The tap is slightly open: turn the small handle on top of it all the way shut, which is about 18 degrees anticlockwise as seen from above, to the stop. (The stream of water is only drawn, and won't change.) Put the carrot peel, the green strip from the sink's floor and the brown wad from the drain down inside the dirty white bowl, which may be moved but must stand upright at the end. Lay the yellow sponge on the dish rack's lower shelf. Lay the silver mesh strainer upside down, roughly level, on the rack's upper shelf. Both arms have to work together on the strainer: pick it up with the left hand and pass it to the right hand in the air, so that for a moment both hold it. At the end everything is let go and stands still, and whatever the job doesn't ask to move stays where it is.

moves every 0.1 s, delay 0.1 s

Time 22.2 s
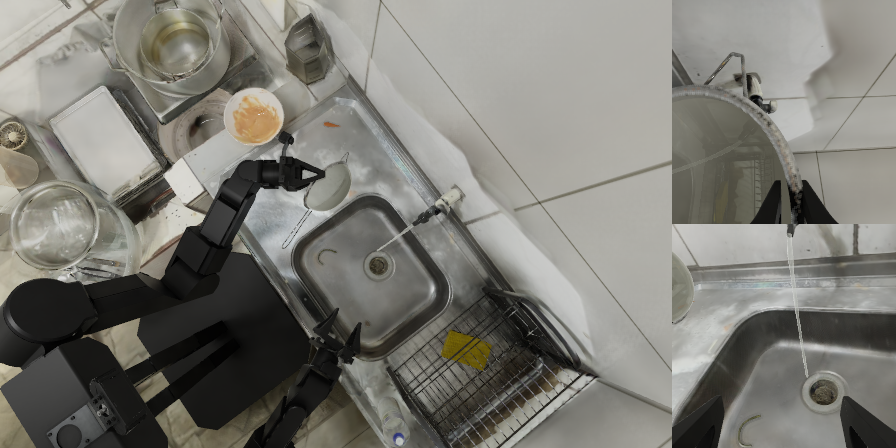C584 R505747222545532583580527446065e451759117 L494732304599489496490401506010e400759246

R449496546515496514500 L517483500474505480491
R450496546515497513500e459515541 L518482496474506479491e522492492
R451497545515497513500e460511539 L518484497474507480491e518492496
R461501536510497511500 L515492499480506486491
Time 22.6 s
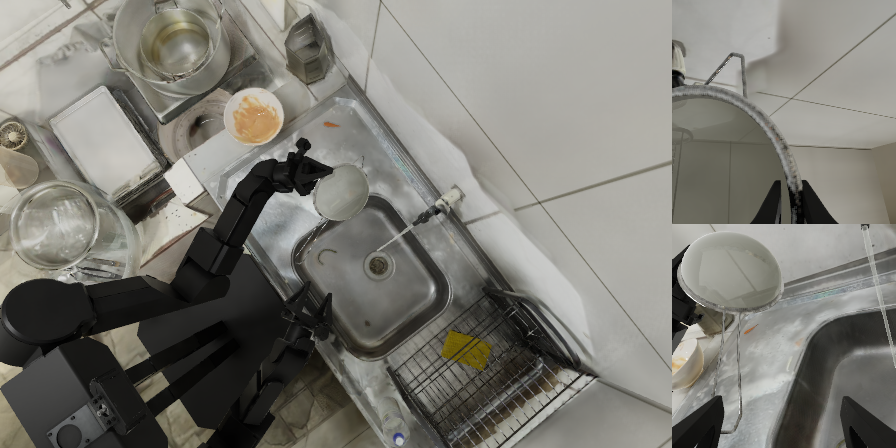C584 R487743239539518590574551457065e437766131 L499724303591459497464416541010e407756244

R479508519503497506500e490502511 L511494498488503492491e508496500
R486508514502498505500 L510492497489503491491
R489508510501498504500 L505497497494503495491
R489508509500497503500 L504501501497501499491
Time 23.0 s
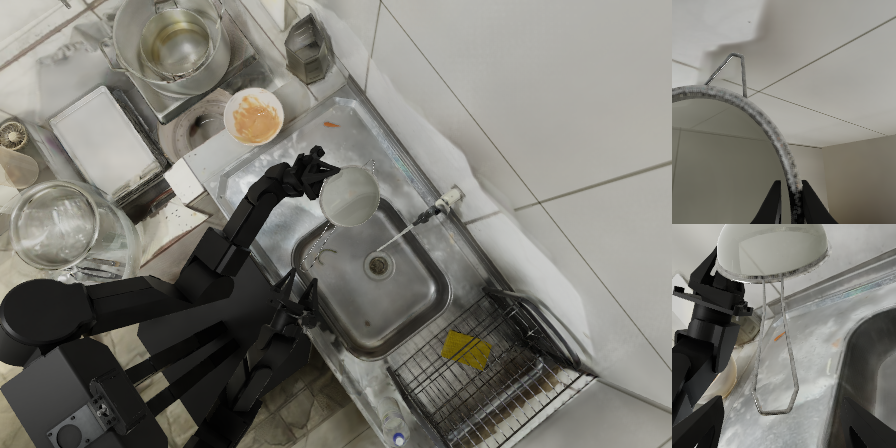C584 R479743246537513592571560463065e431767138 L502722303585447500457430557010e410754244

R494507505 L502498500
R495507504 L502497500
R495507504 L501497500
R495507504 L502497500
R497505503 L501497500
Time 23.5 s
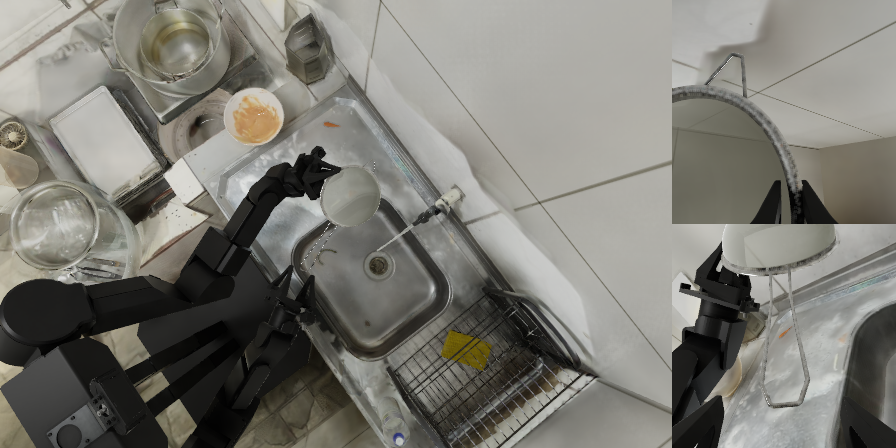C584 R478744247536514592570561464065e430767139 L502722303585447501457431558010e411754244

R498503501 L501498499
hold
hold
hold
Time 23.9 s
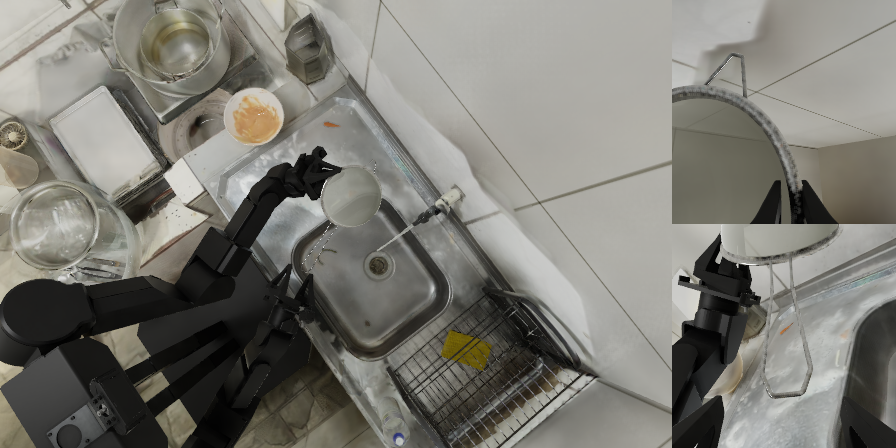C584 R477744248535514593570562464065e431767140 L503721303584447501456432558010e411754244

hold
R508495506495500493500
R516490512490500486500
R520486520492500486490
R521488522495500489490
R515501520497500495489e528495515
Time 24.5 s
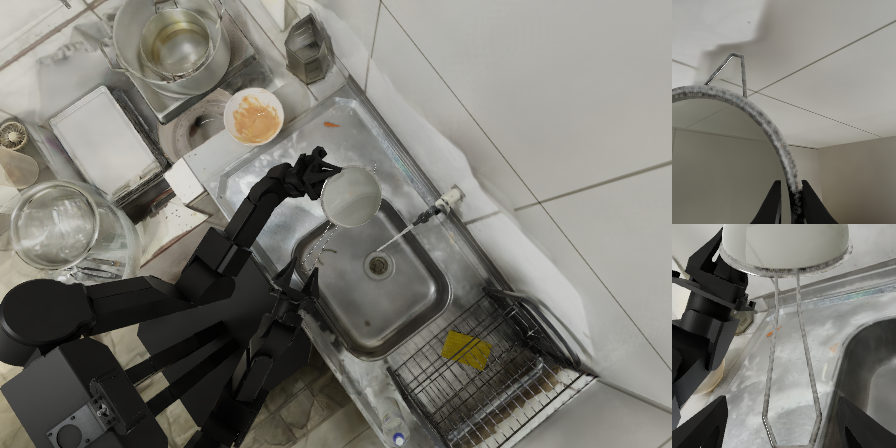C584 R482742253537519591578548459058e438767145 L503722303584447501456432558010e411754244

R511504520499501498495e523495513
R507503511498500498460
R505501503498500499460
R504499499500500499463
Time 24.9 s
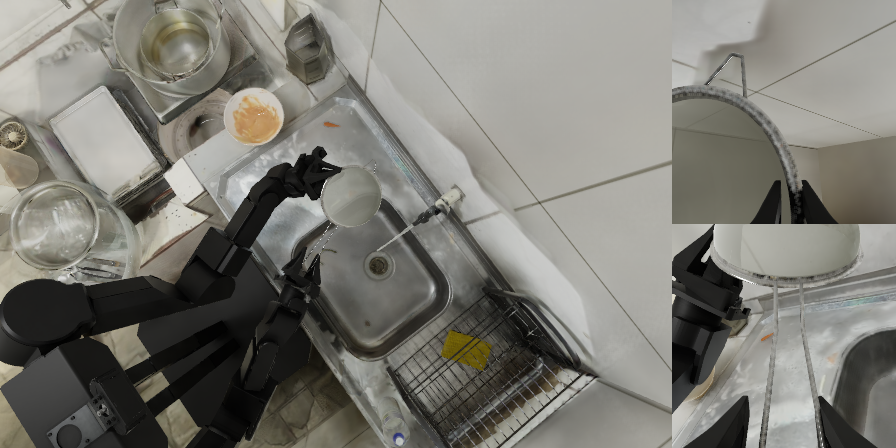C584 R484743259538520590578545457031e444765149 L503722303585447501456432558010e411754244

R503497500500500498475
R503497500500500499475
R503497500500500499475
R503497500
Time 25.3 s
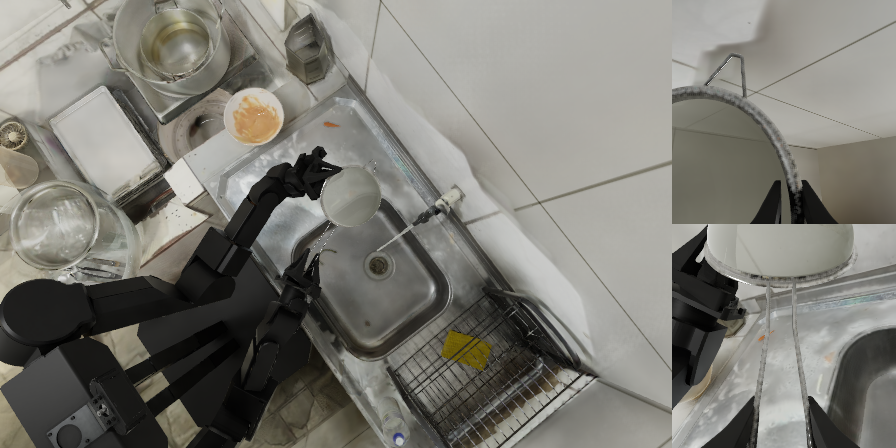C584 R485744259538520590578545457026e445765149 L503722303585447501456432559010e411754244

R503497499
R502497499
R502497500
R502498500
R501498500
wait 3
L500501500500500500533
L500501500500500500533
